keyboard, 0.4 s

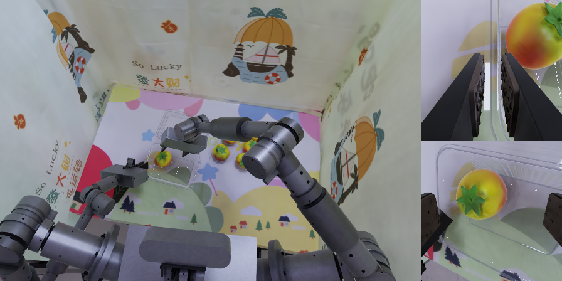R -131 1069 430, -40 91 5, 91 40 -6, 78. L -255 1126 386, 40 72 57, 92 -32 -24, 11. Camera 1180, 1 91 41, 100 -1 0

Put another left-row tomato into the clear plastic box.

R> d99 r8 w29 i1 e8 l5 L> x10
